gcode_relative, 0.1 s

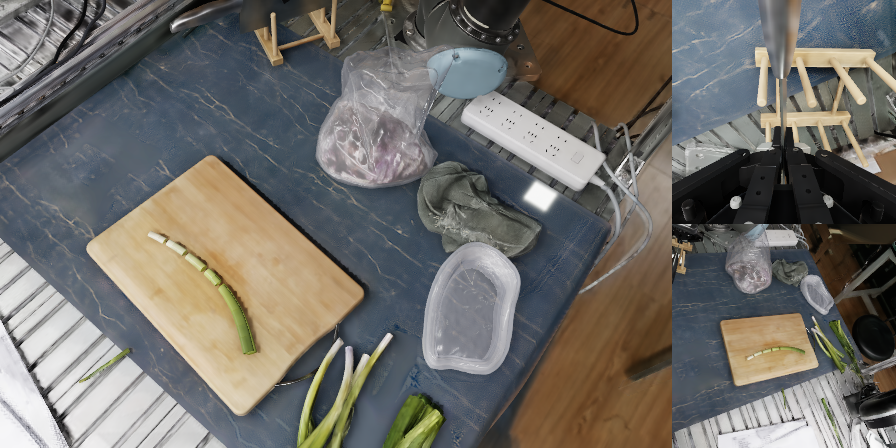R 201 -207 127, -34 8 -94, -44 -89 8, 3. Camera 793 317 754, -41 -27 -87, -60 80 4

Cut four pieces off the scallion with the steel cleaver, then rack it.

G91 G1 X-0.4 Y0.8 Z-0.9 A0.0 B0.0 C0.0 S0.2
